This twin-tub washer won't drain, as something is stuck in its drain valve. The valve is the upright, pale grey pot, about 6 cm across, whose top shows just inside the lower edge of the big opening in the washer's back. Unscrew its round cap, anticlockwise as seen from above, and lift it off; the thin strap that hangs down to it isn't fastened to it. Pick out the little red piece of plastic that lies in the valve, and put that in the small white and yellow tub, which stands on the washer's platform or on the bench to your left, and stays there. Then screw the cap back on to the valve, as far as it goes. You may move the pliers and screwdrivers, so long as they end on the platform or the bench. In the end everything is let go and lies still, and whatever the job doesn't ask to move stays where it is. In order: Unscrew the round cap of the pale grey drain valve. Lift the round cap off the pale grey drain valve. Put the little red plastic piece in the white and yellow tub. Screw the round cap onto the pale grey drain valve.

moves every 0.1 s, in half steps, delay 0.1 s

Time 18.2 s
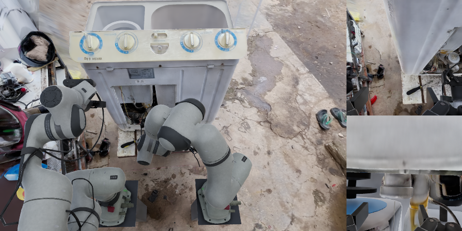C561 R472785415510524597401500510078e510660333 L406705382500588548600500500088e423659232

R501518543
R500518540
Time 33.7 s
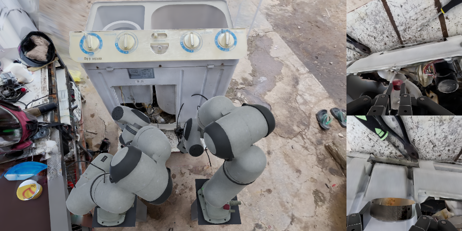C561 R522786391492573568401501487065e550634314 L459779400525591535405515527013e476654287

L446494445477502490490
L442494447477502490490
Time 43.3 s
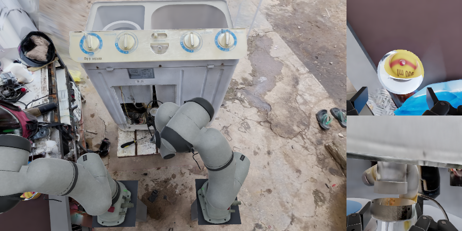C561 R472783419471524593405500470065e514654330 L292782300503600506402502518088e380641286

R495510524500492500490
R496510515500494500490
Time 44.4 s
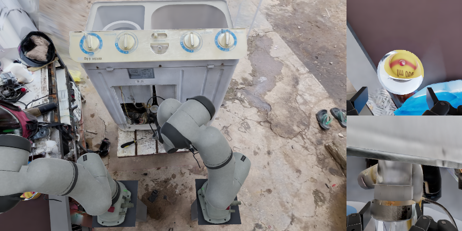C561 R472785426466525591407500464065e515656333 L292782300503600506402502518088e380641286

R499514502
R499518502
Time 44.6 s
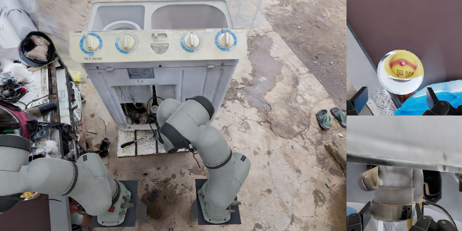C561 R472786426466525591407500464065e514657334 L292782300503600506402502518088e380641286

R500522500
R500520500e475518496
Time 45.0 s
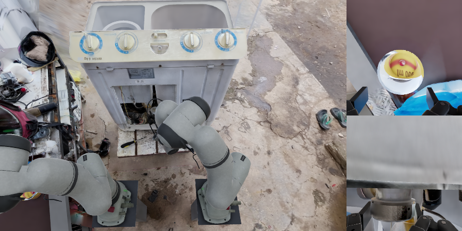C561 R472790426465525591407500464065e511660335 L292782300503600506402502518088e380641286

R502502501500506500490
R502502501500516500490
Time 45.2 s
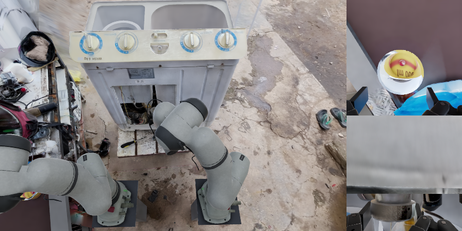C561 R472790426467524591406500466065e509661334 L292782300503600506402502518088e380641286

R502502501500528500490
R503504502500538497490
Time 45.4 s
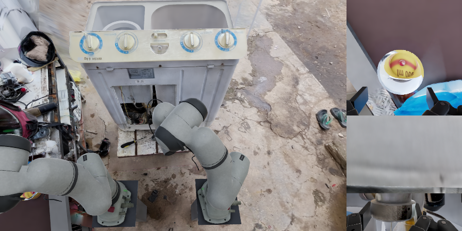C561 R472790426469524592405499469065e509661333 L292782300503600506402502518088e380641286

R503504502500540497490
R504502501498540499490
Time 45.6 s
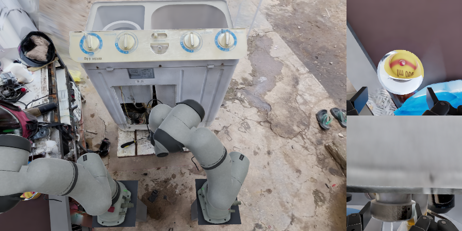C561 R472790426486524596401500485065e507662332 L292782300503600506402502518088e380641286

R504500501500538500490
R502500501501530498490
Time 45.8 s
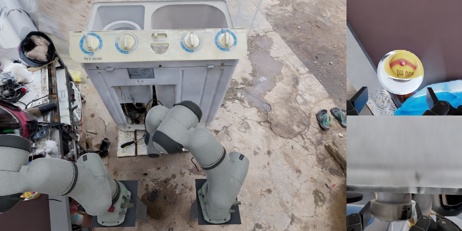C561 R472790426496525597400500496065e506663332 L292782300503600506402502518088e380641286

R502500501501522498490
R502500501500512500490
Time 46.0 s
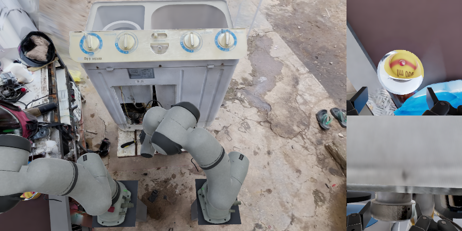C561 R473790426509524597400500509065e504665332 L292782300503600506402502518088e380641286

hold
hold
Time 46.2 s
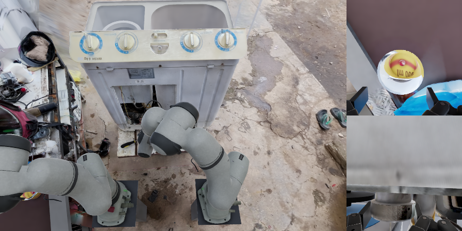C561 R473790426512524596401500513065e503666332 L292782300503600506402502518088e380641286

hold
R500500500500496500514
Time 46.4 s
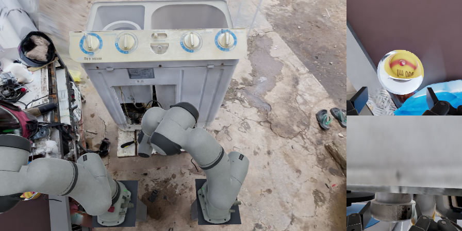C561 R473790426512524596401500513065e503666332 L292782300503600506402502518088e380641286

R500500500500494500514
R499500502500482500514
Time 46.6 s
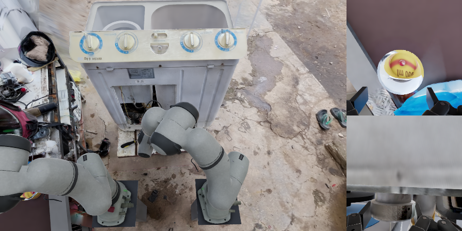C561 R473790427511524596401500511067e503666332 L292782300503600506402502518088e380641286

R497500500498472499509
R501500498500464500500
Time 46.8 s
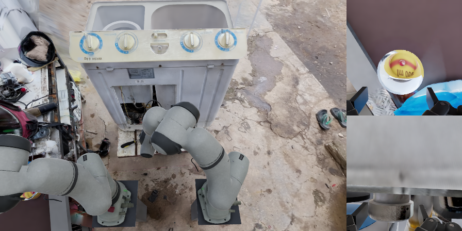C561 R472790427504524597400501504078e504665332 L292782300503600506402502518088e380641286

R501498498499460502500
R498500499499460502500
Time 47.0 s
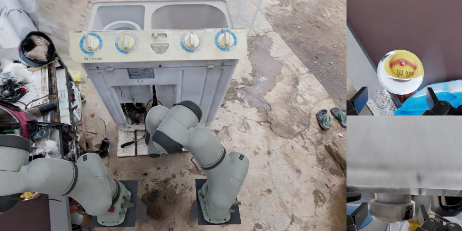C561 R472790427491524597400501491079e506663332 L292782300503600506402502518088e380641286

R501500498499462502500
R498498499500470500500
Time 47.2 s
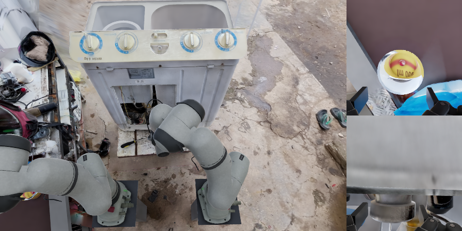C561 R472790427480524595402501480079e507662333 L292782300503600506402502518088e380641286

R498498496500476500500
R497498498500490500460
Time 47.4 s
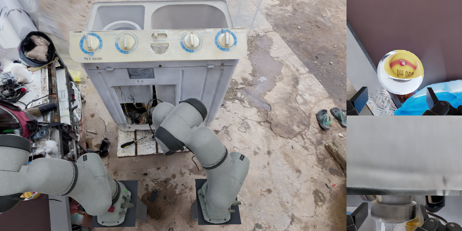C561 R472790427468524592406501467079e509661334 L292782300503600506402502518088e380641286

R500498497499502502460
R501500498500518500460
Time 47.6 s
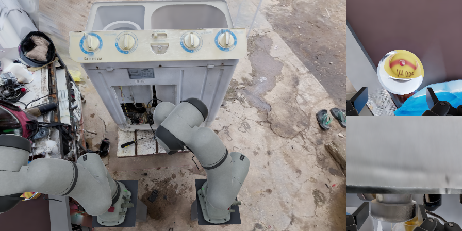C561 R472790427465524590407500464076e509661334 L292782300503600506402502518088e380641286

R501500498500528500460e480506483
R504502501500536500460e476510482
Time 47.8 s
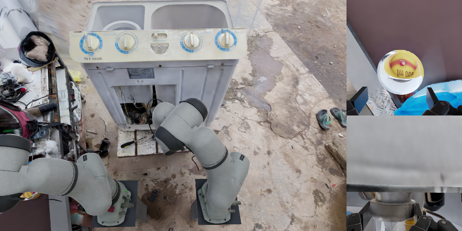C561 R472790427469524592405500468065e509661333 L292782300503600506402502518088e380641286

R504502501501540498460
R504502501500542497460
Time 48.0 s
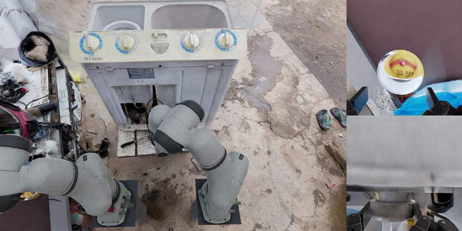C561 R472790427484524596401499484065e506662331 L292782300503600506402502518088e380641286

R503502500498540499490
R503500500500530500490
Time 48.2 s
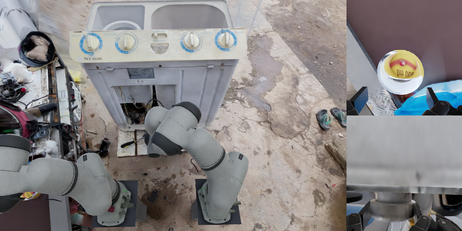C561 R472790427499525597400500499065e504664331 L292782300503600506402502518088e380641286

R503500500501522498490
R501500498501508498514
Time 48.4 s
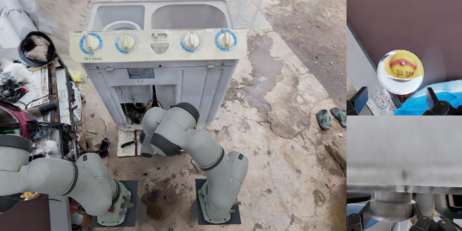C561 R473790427509525596400500509065e503665331 L292782300503600506402502518088e380641286

R500500500500498500514
R498500499500482500514
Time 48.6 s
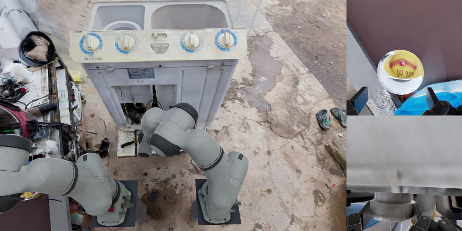C561 R473790427511524596401500511067e503666331 L292782300503600506402502518088e380641286

R498500499500472500508
R501500498500464500500
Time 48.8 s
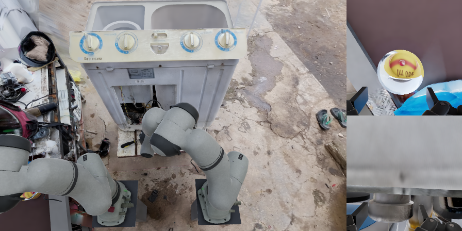C561 R472790427504524597400501504078e503665331 L292782300503600506402502518088e380641286

R498498499499460502500
R498500499499460502500
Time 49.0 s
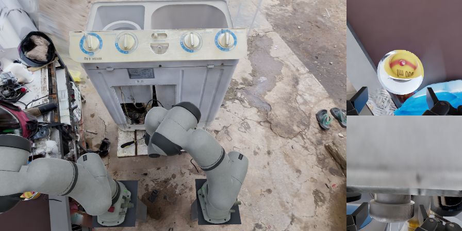C561 R472790427491524597400501491078e505663331 L292782300503600506402502518088e380641286

R501498498499460502500
R500500497500470500500
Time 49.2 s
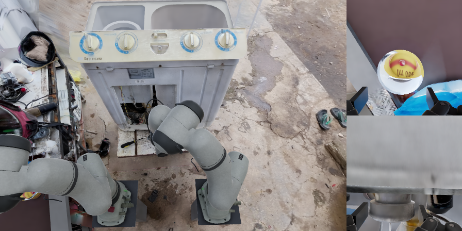C561 R472790427477524594403500476078e507662331 L292782300503600506402502518088e380641286

R500498497500478500500
R495498496500492500460
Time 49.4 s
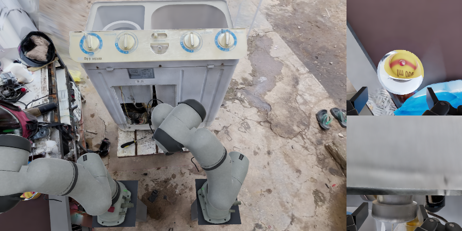C561 R472790427469525592405500468078e508661332 L292782300503600506402502518088e380641286

R500498497499500502460
R501500498500516500460
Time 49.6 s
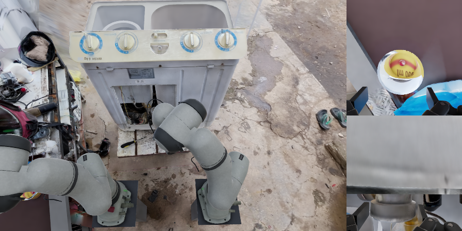C561 R472790427466524591406500465071e508661333 L292782300503600506402502518088e380641286

R501500498500528500460
R504500501501538498460
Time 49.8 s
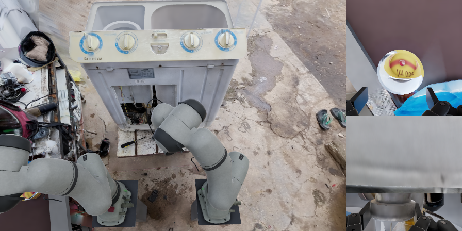C561 R472790426469524592405500468065e508661332 L292782300503600506402502518088e380641286

R504500501501540498460
R504500501500542500460
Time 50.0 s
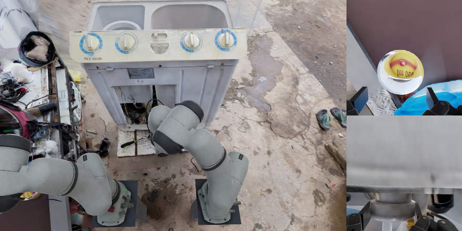C561 R472790427485524596401500484064e506662331 L292782300503600506402502518088e380641286

R503500500500540500490
R503500500501530498490
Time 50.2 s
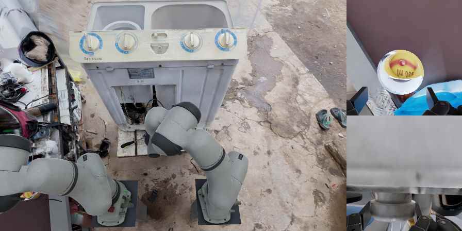C561 R472790427499525597400500499064e504664330 L292782300503600506402502518088e380641286

R503500500501524498490
R501500498500512500514
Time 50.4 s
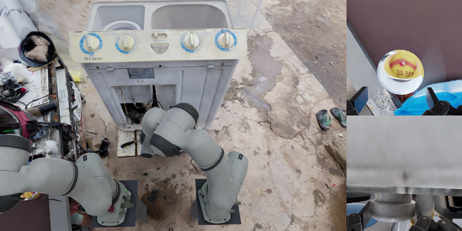C561 R473790426508524597400500509065e503665330 L292782300503600506402502518088e380641286

R500498497500506500514
R499498494500498500514
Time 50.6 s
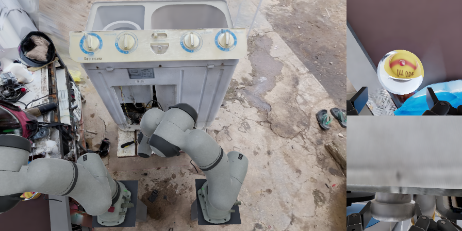C561 R473790426512524596401500513066e502666330 L292782300503600506402502518088e380641286

R498496489500498500509
R497488470500496500511
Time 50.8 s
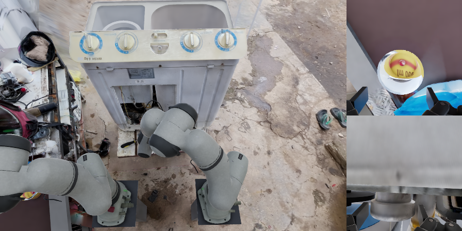C561 R473790426512524596401500512078e502666330 L292782300503600506402502518088e380641286

R495480456500496500510
R496472445500498500510
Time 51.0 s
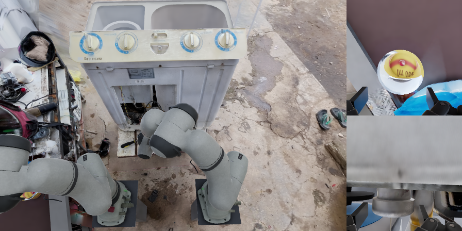C561 R472790424511525596401500511078e503665329 L292782300503600506402502518088e380641286

R497470443
R497474450
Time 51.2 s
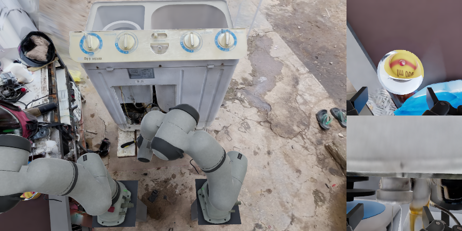C561 R472786417510525596401500510088e504661326 L292782300503600506402502518088e380641286

R499478457
R502490477
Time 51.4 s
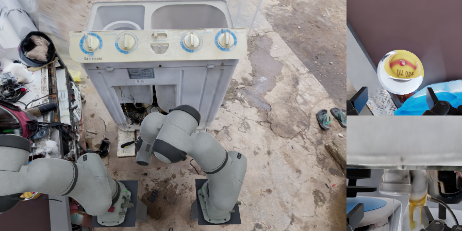C561 R471784413510525596401500510088e505658323 L292782300503600506402502518088e380641286

R503496492
hold
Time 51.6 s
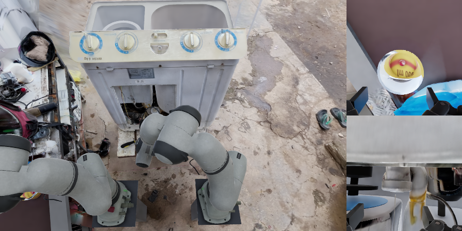C561 R471783411510525596401500510088e506657322 L292782300503600506402502518088e380641286

hold
hold
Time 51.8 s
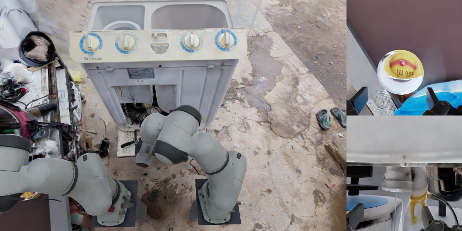C561 R471783411510525596401500511088e506657322 L292782300503600506402502518088e380641286

hold
hold
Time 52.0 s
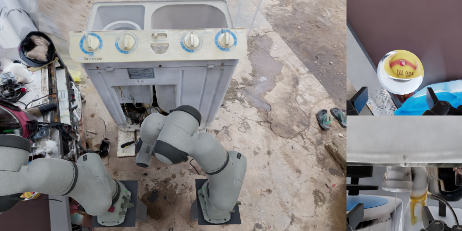C561 R471783411510525596401500511088e506657322 L292782300503600506402502518088e380641286

hold
hold
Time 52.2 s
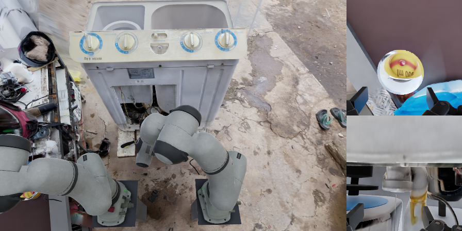C561 R471783411510525596401500511088e506657322 L292782300503600506402502518088e380641286

hold
hold
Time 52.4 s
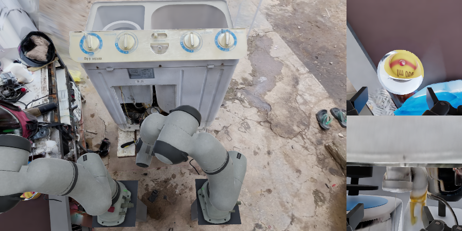C561 R471783411510525596401500511088e506657322 L292782300503600506402502518088e380641286

hold
hold
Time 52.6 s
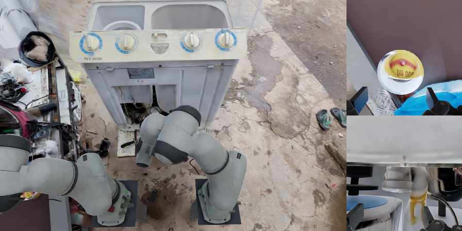C561 R471783411510524596401500511088e506657322 L292782300503600506402502518088e380641286

hold
hold
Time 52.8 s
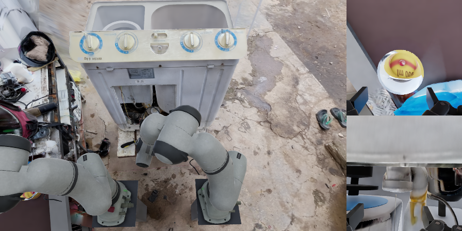C561 R471783411510524596401500511088e506657322 L292782300503600506402502518088e380641286

done
